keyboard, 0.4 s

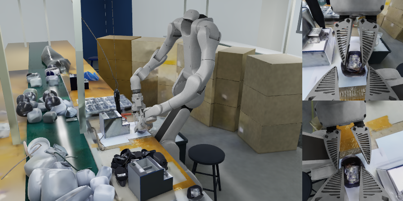R -71 862 1818, 13 93 -33, -99 10 -11, 45. L -67 878 1792, -18 67 72, 96 -5 29, 90. Camera 916, 0 34 94, 100 0 0

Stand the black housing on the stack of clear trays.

R> d1 r8 s7 i1 q3 j1 z36 L> d13 r31 s57 x1
